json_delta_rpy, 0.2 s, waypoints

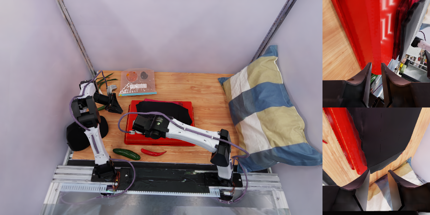R 211 27 210, 54 2 -84, 84 -1 54, 35. L 356 289 107, 3 -84 -55, -5 -55 84, 19. Camera -166 32 995, 53 1 -85, 3 -100 1

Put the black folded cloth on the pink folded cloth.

{"right": {"position": {"x": -1.4, "y": -4.9, "z": -1.0}, "rotation": {"roll": -1.4, "pitch": 0.2, "yaw": 0.0}, "grip": 0.40}, "left": {"position": {"x": -0.1, "y": 0.4, "z": 0.7}, "rotation": {"roll": -0.1, "pitch": -0.1, "yaw": -0.1}}}
